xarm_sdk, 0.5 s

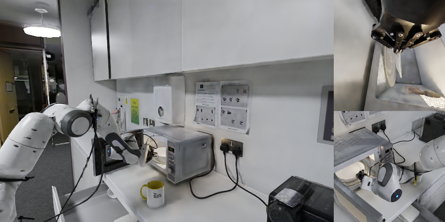R 815 6 98, 92 -23 -30, 29 -7 95, 4. Camera -100 -763 561, 80 59 -13, 59 -81 0
arm.set_servo_cartesian([815.1, 6.3, 97.8, 107.6, 0.2, 76.0])
arm.set_gripper_position(43)

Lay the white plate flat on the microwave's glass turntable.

arm.set_servo_cartesian([844.5, -0.1, 87.7, 113.5, 0.1, 76.0])
arm.set_gripper_position(4)
